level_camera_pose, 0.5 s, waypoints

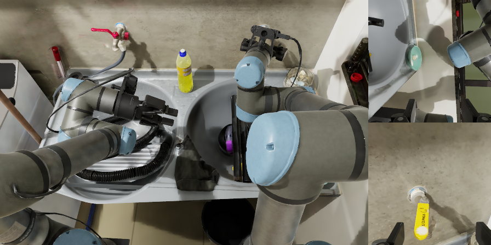R 258 685 787, 38 38 84, 91 0 -41, 84. L -67 708 494, 95 30 -12, 29 -95 -11, 60. Camera 996, -4 83 56, 100 5 0
R565671447538538584591500459084 L483677374595530488529405489060

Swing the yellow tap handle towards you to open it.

R562665441538538584591500459088 L483677374595529488528405489060
